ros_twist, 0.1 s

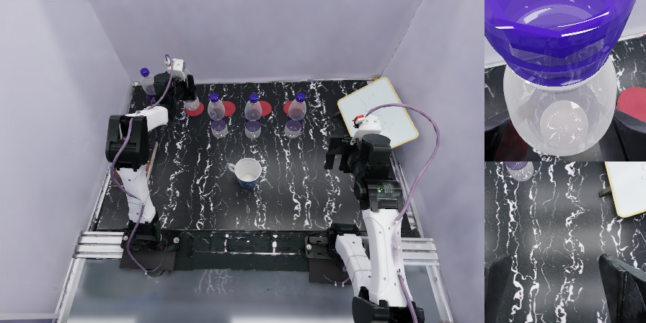R 226 -298 248, 86 2 -51, 2 -100 0, 91. L 592 256 140, 95 -18 -25, -19 -98 2, 58. Camera -214 -38 958, 49 5 -87, 6 -100 -3

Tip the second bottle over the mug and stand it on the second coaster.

right_twist: {linear: {x: 0.000, y: 0.000, z: 0.000}, angular: {x: 0.00, y: 0.00, z: 0.00}}
right_gripper: {position: 0.091}
left_twist: {linear: {x: -0.002, y: 0.001, z: -0.007}, angular: {x: 0.00, y: 0.00, z: 0.00}}
left_gripper: {position: 0.018}
